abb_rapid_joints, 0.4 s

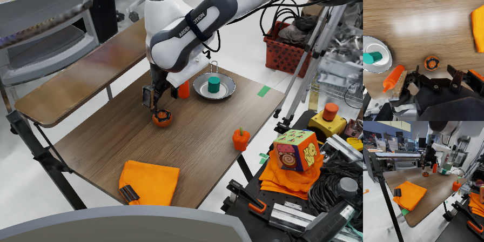R joints -1 41 5 -100 -4 140 5, 658 41 63, -1 2 -100, 1 100 2, 88. Camera 57 712 865, 45 -56 -69, -78 -63 0
MoveAbsJ [-1.2,41.0,4.8,-100.0,-3.6,140.4,5.5], vmax, fine, tool0;
g_MoveTo 88.0;

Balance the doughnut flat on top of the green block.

MoveAbsJ [-0.5,41.2,4.0,-99.7,-4.7,140.6,6.9], vmax, fine, tool0;
g_MoveTo 87.7;
